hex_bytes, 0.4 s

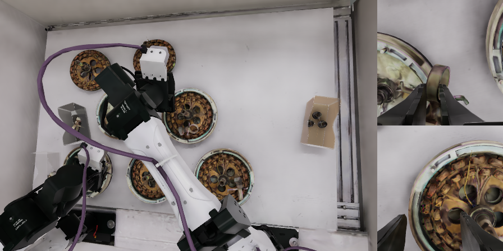R -177 554 138, 9 84 54, 99 -1 -15, 45. L -385 578 -74, 4 87 49, 91 17 -38, 10. Camera 698, -19 98 9, 98 19 0

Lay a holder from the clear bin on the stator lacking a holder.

7FB8007FA8008008007D08DBABA85C88F7E2747FFF
